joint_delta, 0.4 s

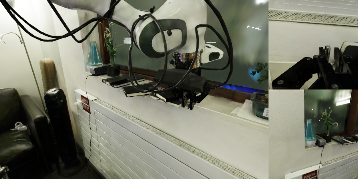R joints -25 23 -3 -97 17 135 -39, 662 -312 17, 32 3 -95, -4 100 1, 23. Camera 189 -489 250, 69 64 -34, 68 -74 -2

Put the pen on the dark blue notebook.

R500515502506507521492499
